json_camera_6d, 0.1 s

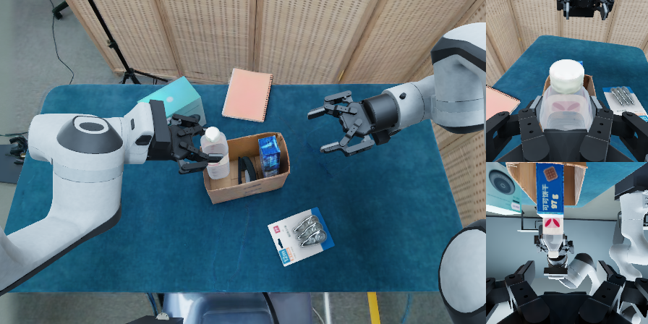R 165 -67 605, -95 28 9, 23 90 -37, 77. L -68 -40 633, 83 0 55, 25 89 -38, 55. Camera 830, 0 -38 -92
{"right": {"position": [0.165, -0.067, 0.605], "rotation": [0.190, 0.328, 0.925, 0.233, 0.901, -0.367], "gripper": 0.077}, "left": {"position": [-0.068, -0.040, 0.633], "rotation": [0.494, -0.456, -0.740, 0.249, 0.890, -0.381], "gripper": 0.055}}

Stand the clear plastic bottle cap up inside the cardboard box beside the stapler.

{"right": {"position": [0.165, -0.067, 0.605], "rotation": [0.190, 0.328, 0.925, 0.233, 0.901, -0.367], "gripper": 0.076}, "left": {"position": [-0.069, -0.019, 0.667], "rotation": [0.497, -0.460, -0.736, 0.248, 0.888, -0.388], "gripper": 0.015}}
